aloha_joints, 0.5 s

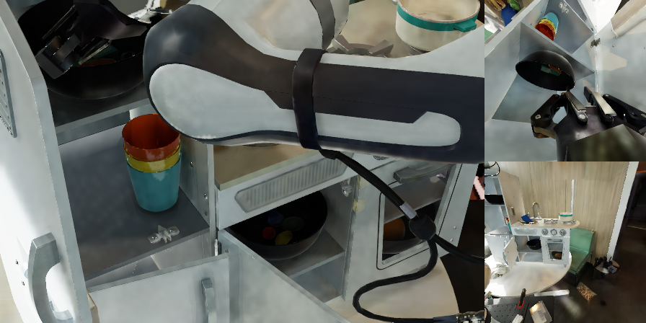R joints 7 -11 17 -108 -1 144 -8, 611 276 252, 69 23 -69, -47 87 -18, 40. Camera -43 503 670, 63 -43 -65, -57 -82 0
[0.117, -0.200, 0.293, -1.893, -0.019, 2.516, -0.140, 0.46]

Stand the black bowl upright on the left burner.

[0.110, -0.106, 0.300, -1.869, -0.060, 2.582, -0.122, 0.45]
